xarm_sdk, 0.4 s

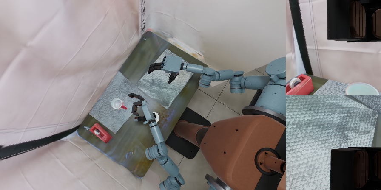R 467 -186 161, -20 29 -94, -96 11 24, 128, tips -77 -48 122, -117 -192 103, -93 -205 98, -14 -82 62, 5 -92 52. L 503 119 216, 57 75 -33, 82 -52 22, 126, tips -79 54 119, -110 196 100, -84 206 97, -12 82 61, 8 91 53. Camera 439 97 1059, 8 -11 -99, -84 -55 0
right.set_servo_cartesian([466.8, -186.0, 160.9, 165.8, 15.0, -100.4])
right.set_gripper_position(748)
right.move_thumb(-77.4, -48.4, 122.0)
right.move_index(-117.2, -191.6, 102.8)
right.move_middle(-92.9, -205.1, 98.0)
right.move_ring(-14.2, -81.7, 62.0)
right.move_little(5.4, -91.9, 52.3)
left.set_servo_cartesian([502.5, 118.6, 215.5, 145.7, -66.7, 89.6])
left.set_gripper_position(729)
left.move_thumb(-79.1, 53.6, 118.8)
left.move_index(-109.7, 195.5, 99.9)
left.move_middle(-83.9, 206.3, 97.0)
left.move_ring(-12.1, 82.3, 60.8)
left.move_little(8.4, 91.4, 52.6)

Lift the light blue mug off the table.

right.set_gripper_position(763)
right.move_thumb(-77.2, -49.1, 121.8)
right.move_index(-116.7, -190.8, 103.4)
right.move_middle(-92.7, -204.7, 98.3)
right.move_ring(-14.2, -81.6, 61.7)
right.move_little(5.4, -92.0, 52.7)
left.set_servo_cartesian([472.2, 111.0, 238.2, 144.4, -62.7, 93.8])
left.set_gripper_position(748)
left.move_thumb(-79.2, 53.3, 118.9)
left.move_index(-110.2, 196.5, 99.3)
left.move_middle(-84.4, 207.3, 96.3)
left.move_ring(-12.1, 82.4, 61.0)
left.move_little(8.4, 91.5, 52.8)
